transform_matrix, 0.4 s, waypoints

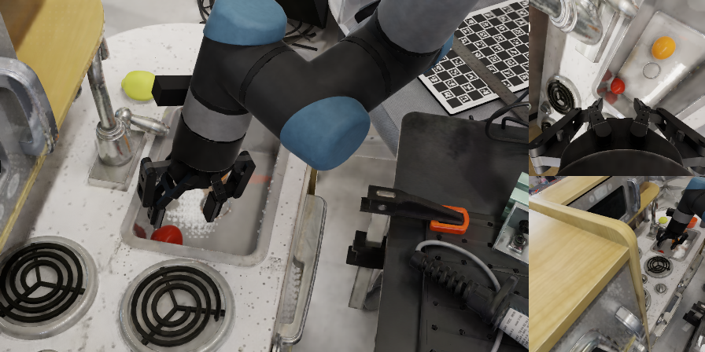R 592 -144 26, 24 24 -94, -77 -55 -33, 62. Camera 373 320 775, 14 -58 -80, -97 -24 0
matrix: 0.594 -0.768 0.241 0.592 -0.803 -0.547 0.237 -0.144 -0.050 -0.334 -0.941 0.026; gripper: 0.062

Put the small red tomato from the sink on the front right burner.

matrix: 0.594 -0.768 0.241 0.608 -0.803 -0.546 0.238 -0.152 -0.052 -0.335 -0.941 -0.009
